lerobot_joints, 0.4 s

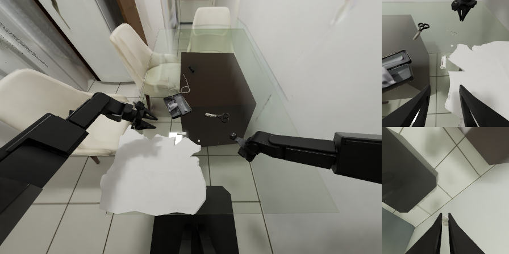R joints -41 48 92 -97 -55 -14 58, 407 -240 12, 0 -1 -100, 73 -69 1, 9. L joints 36 -38 -38 63 -2 -79 19, 527 203 122, -3 -84 -54, -100 4 0, 44. Torso joints 20. Base. Camera 220 25 609, 51 0 -86, 1 -100 0
{"right_j1.pos": -40.6, "right_j2.pos": 48.0, "right_j3.pos": 92.1, "right_j4.pos": -97.1, "right_j5.pos": -55.2, "right_j6.pos": -13.6, "right_j7.pos": 58.4, "right_grip.pos": 9, "left_j1.pos": 35.8, "left_j2.pos": -37.6, "left_j3.pos": -37.9, "left_j4.pos": 62.8, "left_j5.pos": -2.1, "left_j6.pos": -78.9, "left_j7.pos": 19.0, "left_grip.pos": 44, "t1.pos": 20.0, "forward.pos": 0.0, "left.pos": 0.0, "turn_left.pos": 0.0}

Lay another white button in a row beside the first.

{"right_j1.pos": -44.6, "right_j2.pos": 49.1, "right_j3.pos": 92.0, "right_j4.pos": -103.1, "right_j5.pos": -55.9, "right_j6.pos": -13.2, "right_j7.pos": 64.4, "right_grip.pos": 5, "left_j1.pos": 35.8, "left_j2.pos": -37.6, "left_j3.pos": -37.9, "left_j4.pos": 62.8, "left_j5.pos": -2.1, "left_j6.pos": -78.9, "left_j7.pos": 19.0, "left_grip.pos": 44, "t1.pos": 20.0, "forward.pos": 0.0, "left.pos": 0.0, "turn_left.pos": 0.0}
